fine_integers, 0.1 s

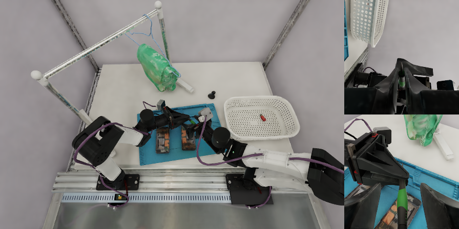R 236 -37 180, 81 58 -10, 58 -81 -1, 64. L 261 -21 170, 42 -91 -4, 25 8 96, 10. Camera -111 27 851, 49 2 -87, 0 -100 -2
23578,-3666,17967,-19686,-6243,-17683,6365,26101,-2090,16967,15116,5506,1336,1020

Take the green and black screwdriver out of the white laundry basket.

23584,-3671,17967,-19688,-6241,-17684,2392,26115,-2080,16966,15115,5508,1340,0
